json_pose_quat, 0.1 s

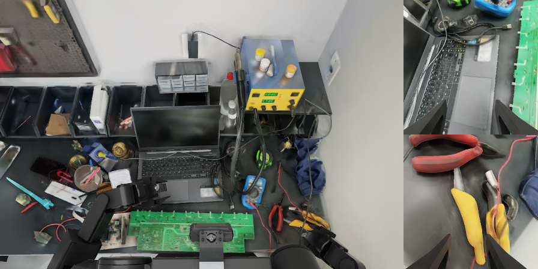R 182 -382 52, 60 17 -78, 72 -54 44, 37. L 315 150 169, 34 -69 -64, -94 -20 -28, 52. Camera -22 20 1180, 49 -1 -87, -2 -100 0
{"right": {"position": [0.182, -0.382, 0.052], "rotation": [0.083, 0.816, 0.475, 0.318], "gripper": 0.037}, "left": {"position": [0.315, 0.150, 0.169], "rotation": [0.152, 0.667, -0.614, 0.393], "gripper": 0.052}}

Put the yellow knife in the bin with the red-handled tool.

{"right": {"position": [0.188, -0.378, 0.046], "rotation": [0.077, 0.816, 0.469, 0.327], "gripper": 0.036}, "left": {"position": [0.316, 0.150, 0.168], "rotation": [0.152, 0.668, -0.614, 0.393]}}
